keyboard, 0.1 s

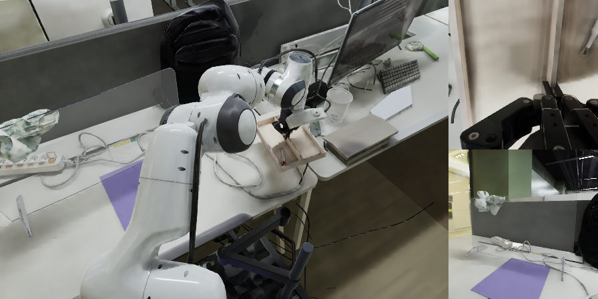R 239 851 831, 3 100 1, -95 3 -32, 5. Camera 981, 0 75 67, 100 0 0

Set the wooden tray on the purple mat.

> a9 s3 x5
